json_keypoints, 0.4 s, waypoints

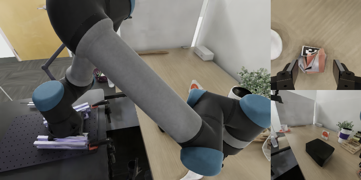R 585 -309 44, 0 0 -100, 75 67 0, 48. Camera 253 -451 577, 16 73 -67, 98 -22 0
{"arm": {"points": [585.5, -308.8, 163.6, 559.9, -331.9, 43.7, 610.7, -286.4, 43.5]}}

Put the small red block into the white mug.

{"arm": {"points": [585.4, -308.8, 162.2, 561.3, -330.5, 42.3, 608.9, -287.5, 42.1]}}
